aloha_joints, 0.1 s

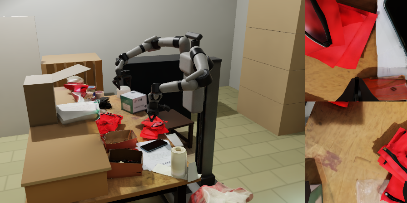R joints -74 60 -77 -75 27 -23 -78, 431 -239 265, -18 47 -86, 93 36 0, 89. L joints -47 61 -60 -116 -59 -51 -51, 348 140 145, 7 -12 -99, 20 97 -10, 3. Camera 880 1717 880, -30 -89 -34, -95 32 0
[-0.818, 1.058, -1.047, -2.032, -1.030, -0.895, -0.894, 0.04, -1.289, 1.049, -1.341, -1.315, 0.472, -0.406, -1.356, 0.99]

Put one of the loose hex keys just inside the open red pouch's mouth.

[-0.832, 1.097, -1.079, -2.123, -1.256, -1.056, -0.699, 0.00, -1.289, 1.049, -1.341, -1.315, 0.472, -0.406, -1.356, 1.00]
